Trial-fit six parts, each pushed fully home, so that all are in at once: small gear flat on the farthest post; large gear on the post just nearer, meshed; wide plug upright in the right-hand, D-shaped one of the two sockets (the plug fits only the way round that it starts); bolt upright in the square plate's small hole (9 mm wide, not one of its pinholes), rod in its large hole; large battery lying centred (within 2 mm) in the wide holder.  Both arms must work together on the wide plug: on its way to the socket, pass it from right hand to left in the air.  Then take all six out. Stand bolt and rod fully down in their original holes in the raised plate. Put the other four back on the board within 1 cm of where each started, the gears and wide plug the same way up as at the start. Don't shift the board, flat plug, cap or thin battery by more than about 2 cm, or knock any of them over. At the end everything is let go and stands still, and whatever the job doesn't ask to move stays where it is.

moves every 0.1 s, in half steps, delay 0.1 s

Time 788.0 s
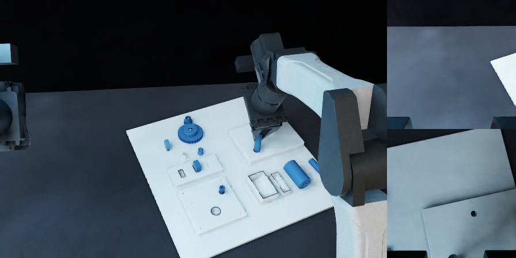C546 R539664401491592539598501520013 L430623361495568573600499508023

R496492502
R496494502
R496494502
R496494502
R496494502
R496494502
R496494502
R499494502
R499494502
R496498502
R494502501
R496506502
R498510503
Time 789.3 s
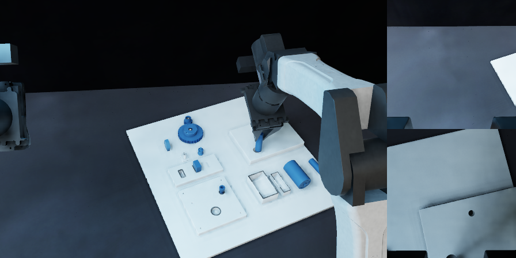C546 R540664401492592539598501519013 L430623361495568573600499508023

R499512502
R499514502
R498514499
R498516499
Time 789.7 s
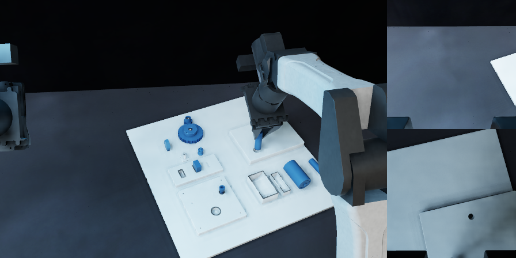C546 R539663402492591540598501519013 L430623361495569573600499508023

R498518499
R499518502
R500518500
R498518499
R498516499
R498516499
R498516499
R498516499
R498512499
R498510499
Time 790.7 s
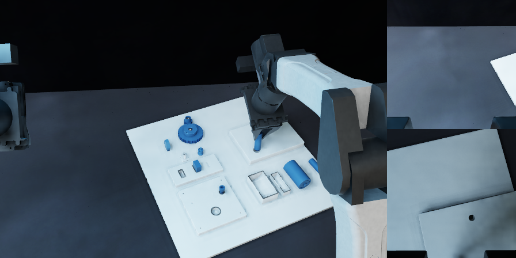C546 R539664403492591540598501519013 L430623361495569573600499508023

R498510499
R498510499
R498510499
R498510499
R498508499
R498508499
R498508499
R498508499
R498508499
R500498500
R502486501500500500490
R501484496
R500482490
R501480488498500499490
R501484488
R501488488
R501488488
R501488488
R501488488
R501488488
R501488488
R501488488
R501488488
R501488488
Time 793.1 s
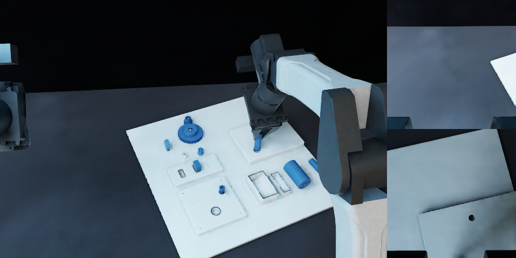C546 R539664403492591540598500519013 L430623361495569573600499508023

R501488488
R501488488
R501490488
R500490493
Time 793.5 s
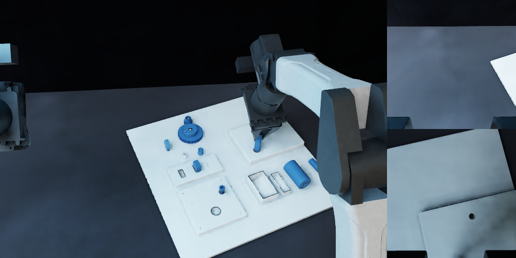C546 R539665402493592539598500519013 L430623361495569573600499508023

R502488501
R501488506
R500488510505500503490
R500490510505500503490
